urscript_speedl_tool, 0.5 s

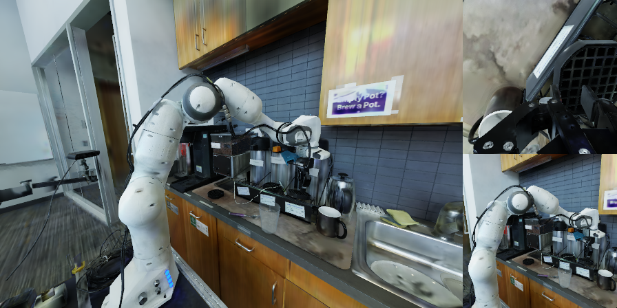R 337 306 665, 1 100 8, 17 -8 98, 29. Camera 625, 0 19 98, 100 2 0

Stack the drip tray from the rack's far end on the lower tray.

speedl(in_tool([0.001, -0.003, 0.024, -0.01, 0.01, -0.02]), a=5)
rq_move(168)
